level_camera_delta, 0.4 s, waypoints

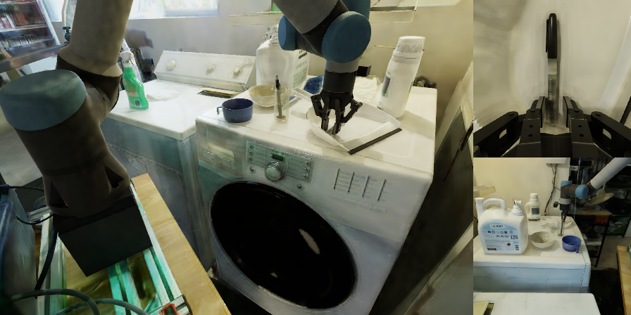R 248 310 617, 0 100 0, 72 0 -69, 24. Camera 337, -3 54 84, 100 5 0

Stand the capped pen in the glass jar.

R500500503500500500476
